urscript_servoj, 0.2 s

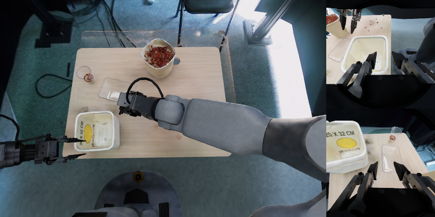R joints -124 -51 66 113 80 -2 -1, 478 0 154, 36 64 -68, 93 -29 22, 46. L joints 109 -7 -61 -130 -45 13 47, 288 132 179, 12 -76 -63, -99 -12 -5, 47. Camera 252 -164 818, 28 0 -96, -1 -100 0
servoj([-2.1660, -0.8949, 1.1507, 1.9734, 1.3936, -0.0344, -0.0144]) # right
rq_move(135) # right
servoj([1.8952, -0.1155, -1.0669, -2.2703, -0.7866, 0.2348, 0.8232]) # left
rq_move(134) # left

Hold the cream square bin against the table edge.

servoj([-2.1842, -0.9152, 1.1591, 1.9569, 1.3851, -0.0208, -0.0142]) # right
rq_move(136) # right
servoj([1.8943, -0.0782, -1.0564, -2.2740, -0.7939, 0.2233, 0.8091]) # left
rq_move(136) # left
